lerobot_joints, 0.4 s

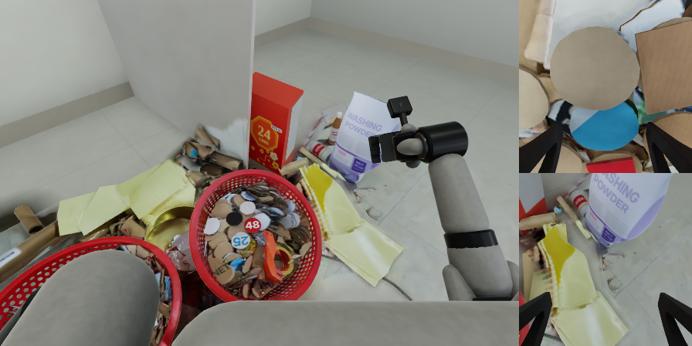R joints 0 20 4 -126 7 73 -1, 591 -284 477, 75 -13 -65, 2 -98 22, 89. L joints 30 52 14 -101 -32 20 -63, 305 459 176, 2 -1 -100, -84 -54 -1, 68. Torso joints 178. Base. Camera 65 60 914, 70 0 -72, 0 -100 0
{"right_j1.pos": -0.3, "right_j2.pos": 20.0, "right_j3.pos": 4.3, "right_j4.pos": -126.2, "right_j5.pos": 6.9, "right_j6.pos": 72.7, "right_j7.pos": -1.4, "right_grip.pos": 99, "left_j1.pos": 30.0, "left_j2.pos": 51.9, "left_j3.pos": 14.2, "left_j4.pos": -101.1, "left_j5.pos": -31.6, "left_j6.pos": 20.2, "left_j7.pos": -62.7, "left_grip.pos": 76, "t1.pos": 178.0, "forward.pos": 0.0, "left.pos": 0.0, "turn_left.pos": 0.0}

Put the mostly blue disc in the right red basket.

{"right_j1.pos": -0.3, "right_j2.pos": 20.0, "right_j3.pos": 4.3, "right_j4.pos": -126.2, "right_j5.pos": 6.9, "right_j6.pos": 72.7, "right_j7.pos": -1.4, "right_grip.pos": 98, "left_j1.pos": 29.3, "left_j2.pos": 51.3, "left_j3.pos": 13.4, "left_j4.pos": -99.9, "left_j5.pos": -31.9, "left_j6.pos": 19.6, "left_j7.pos": -62.2, "left_grip.pos": 77, "t1.pos": 178.0, "forward.pos": 0.0, "left.pos": 0.0, "turn_left.pos": 0.0}
